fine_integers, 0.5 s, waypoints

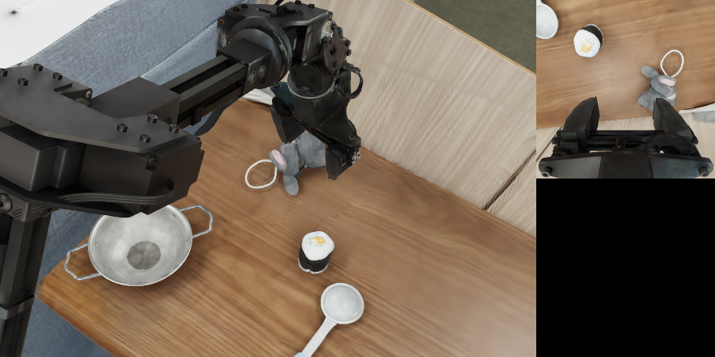R 432 44 99, 13 -4 -99, 16 99 -2, 56. Camera 46 -188 641, 48 36 -80, 60 -80 0
43150,4357,9923,2338,29960,-477,5600

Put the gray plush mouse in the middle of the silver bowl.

48085,8440,6442,1372,31419,-148,5600
